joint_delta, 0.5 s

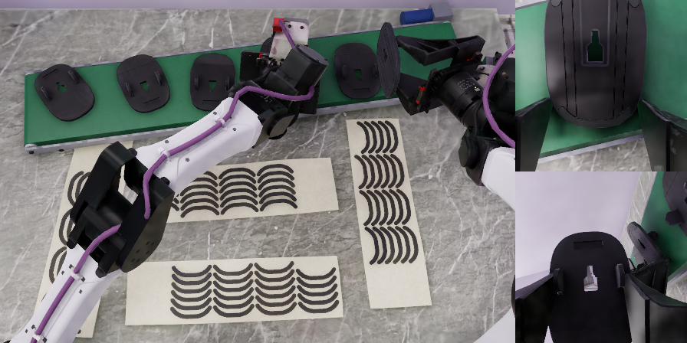R joints -6 105 58 30 -32 88, 500 -237 183, 87 44 -24, -27 0 -96, 65. L joints -41 144 120 -21 -30 -25, 518 -47 49, 79 -3 -61, -5 -100 -2, 85. Camera 2 -5 863, 39 -1 -92, 3 -100 2

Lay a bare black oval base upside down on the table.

R500500500500500500484 L503409480508516486501
